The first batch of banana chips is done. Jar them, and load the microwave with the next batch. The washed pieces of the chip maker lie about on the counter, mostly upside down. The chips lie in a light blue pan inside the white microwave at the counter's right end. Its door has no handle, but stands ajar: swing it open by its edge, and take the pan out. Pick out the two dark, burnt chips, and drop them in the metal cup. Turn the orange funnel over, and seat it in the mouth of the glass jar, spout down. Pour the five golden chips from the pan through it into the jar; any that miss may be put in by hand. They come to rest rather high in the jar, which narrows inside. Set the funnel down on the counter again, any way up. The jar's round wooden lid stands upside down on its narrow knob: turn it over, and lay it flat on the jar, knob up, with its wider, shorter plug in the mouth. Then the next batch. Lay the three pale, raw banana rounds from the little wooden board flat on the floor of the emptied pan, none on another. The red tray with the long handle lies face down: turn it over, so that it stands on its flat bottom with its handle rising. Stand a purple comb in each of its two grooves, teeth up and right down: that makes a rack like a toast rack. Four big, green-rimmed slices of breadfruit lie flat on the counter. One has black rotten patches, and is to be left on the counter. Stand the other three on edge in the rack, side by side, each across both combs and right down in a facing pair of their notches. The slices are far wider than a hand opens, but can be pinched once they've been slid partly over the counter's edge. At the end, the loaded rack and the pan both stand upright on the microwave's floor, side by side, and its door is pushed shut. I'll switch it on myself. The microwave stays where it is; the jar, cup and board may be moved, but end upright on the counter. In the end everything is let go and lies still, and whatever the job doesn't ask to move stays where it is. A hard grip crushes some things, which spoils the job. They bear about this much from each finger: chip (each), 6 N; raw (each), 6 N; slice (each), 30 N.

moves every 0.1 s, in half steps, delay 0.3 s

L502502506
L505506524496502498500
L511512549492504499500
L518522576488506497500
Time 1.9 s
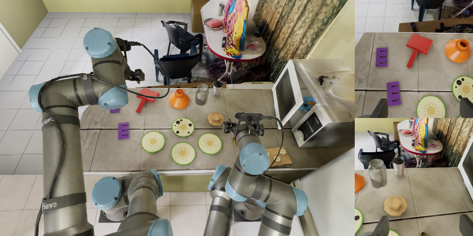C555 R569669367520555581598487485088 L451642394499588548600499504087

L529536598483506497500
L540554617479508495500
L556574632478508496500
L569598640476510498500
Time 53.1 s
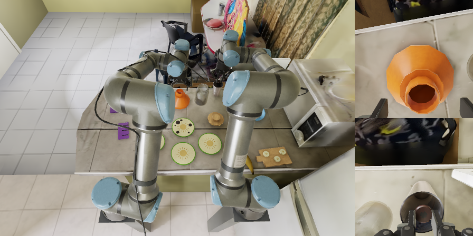C555 R568720474500600500600500501024 L506724459500600500599500485087

hold
hold
hold
hold
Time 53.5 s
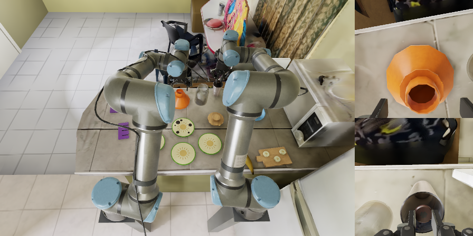C555 R568720474500600500600500501024 L506724459500600500599500485087

R500500500500500500523
R500500500500500500523
R500500500500500500522
R500500500500500500510
hold
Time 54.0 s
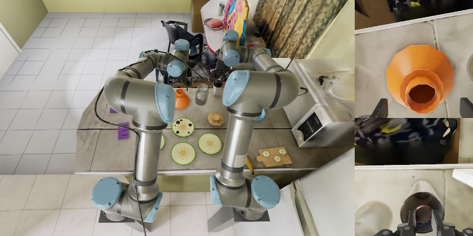C555 R568720474500600499600500501024 L506724459500600500599500485087

hold
hold
R527470486
R583406448
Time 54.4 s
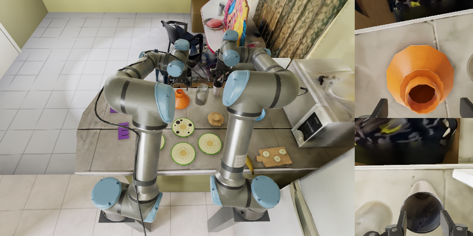C555 R568720474500600499600500501046 L506724459500600500599500485087

R628352408
R614362408
R557428446
R514480485
hold
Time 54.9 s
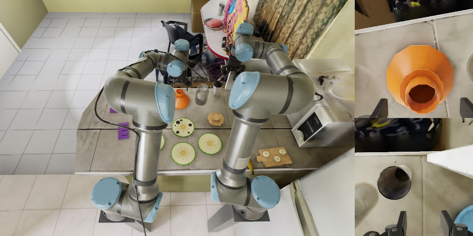C555 R583703464500600499600500501046 L506724459500600500599500485087

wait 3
R514512495502506499500
R550548484502522499500
R598596464500544500500
R633632439500562500500
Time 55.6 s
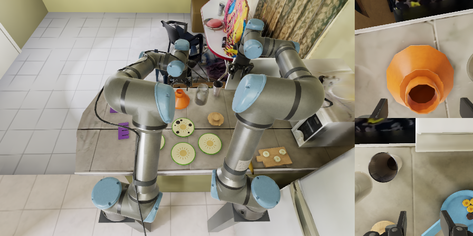C555 R588698460500600499600500501046 L506724459500600500599500485087

R646652412500572500500
R638652391500574500500
R616634384501570502500
R584604395501558502500
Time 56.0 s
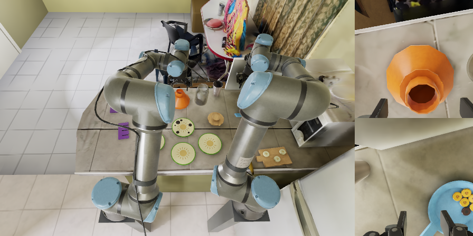C555 R606716452500600500596500473046 L506724459500600500599500485087

R549566428500538500500
R521528468500518500500
R505506494
hold
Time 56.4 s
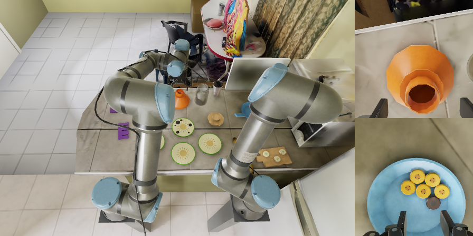C555 R625739433500600500577500437046 L506724459500600500599500485087

hold
hold
R500506500500500500482
R500510500500500500482
R500514500500500500483
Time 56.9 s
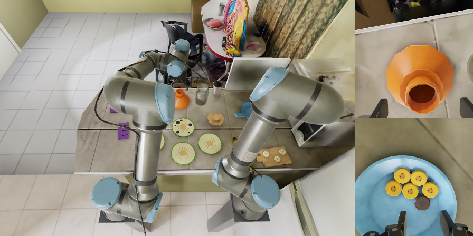C555 R627741430500600500574500433046 L506724459500600500599500485087

R500514500
R500512500
R500512500
R502510499
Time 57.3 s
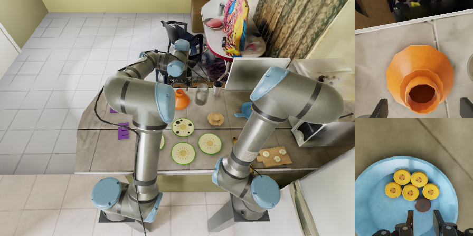C555 R627743431500600500574500433028 L506724459500600500599500485087

R502510499
R502508499
R499510498
R499508498
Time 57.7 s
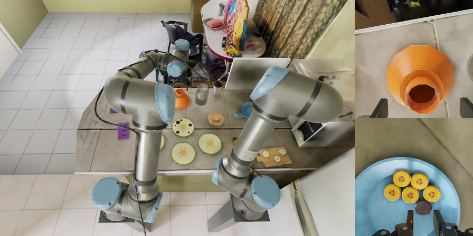C555 R627744431500600500574500433028 L506724459500600500599500485087

R500508500
R500506500
R500508500
R500506500
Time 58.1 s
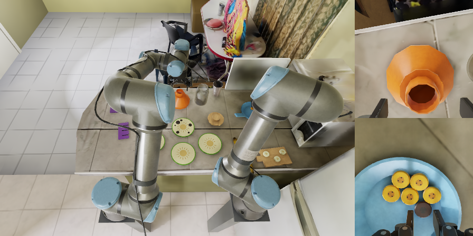C555 R627746431500600500574500433028 L506724459500600500599500485087

R500508500
R500506500
R500506500
R501504502
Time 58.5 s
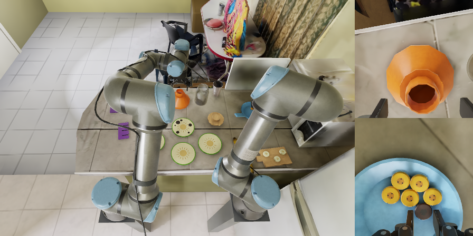C555 R627747431500600500574500433028 L506724459500600500599500485087

R502504503
R502502503
R501502502
hold
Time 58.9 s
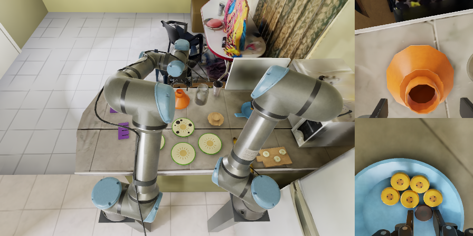C555 R628747431500600500574500433028 L506724459500600500599500485087

hold
R502500499500500500495
R502500499500500500495
R500500500500500500495
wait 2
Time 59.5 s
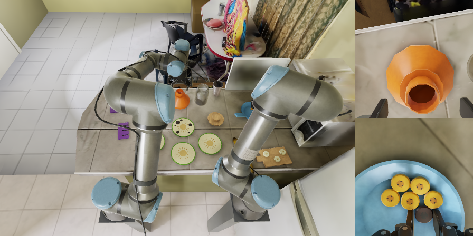C555 R628748431500600500574500433026 L506724459500600500599500485087

hold
R500488500
R500476500
R500466500
R500464500
R500468500
R501480502
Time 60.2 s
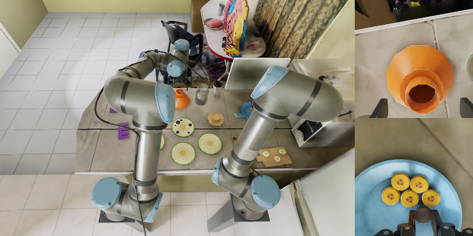C555 R628745431500600500574500433024 L506724459500600500599500485087

R501492502
hold
hold
hold
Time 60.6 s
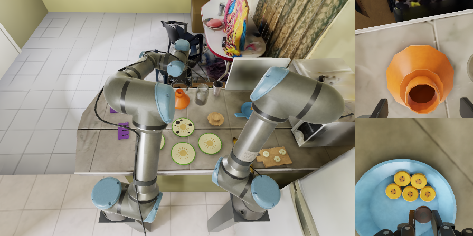C555 R628741431500600500574500433024 L506724459500600500599500485087

R494488512500494500500
R472460543500478500500
R438420579500456500500
R401384606500438500500
R373360611500428500500
R355348600500426500500
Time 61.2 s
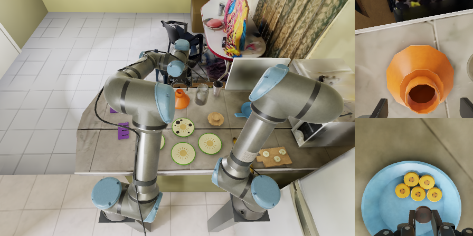C555 R625737436500600500579500439024 L506724459500600500599500485087

R353354576500430500500
R371378551500442500500
R414420528500462500500
R461466511500482500500
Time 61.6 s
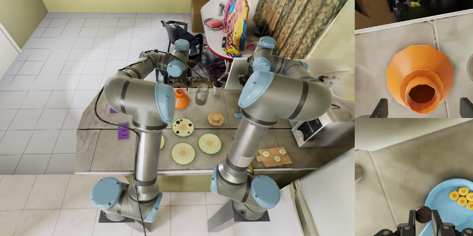C555 R605714453500600500596500474024 L506724459500600500599500485087

R491494501
hold
hold
hold
